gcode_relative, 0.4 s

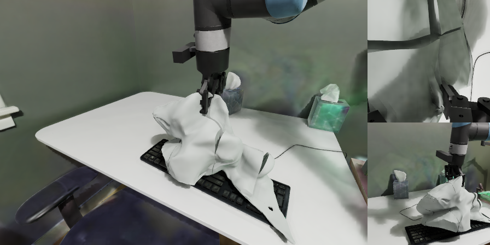R 526 39 219, 0 -20 -98, 3 -98 20, 21. Camera 356 456 390, 48 -76 -44, -85 -53 0

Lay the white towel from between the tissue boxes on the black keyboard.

G91 G1 X-0.6 Y-0.3 Z-10.5 A-2.2 B0.0 C0.0 S61.3
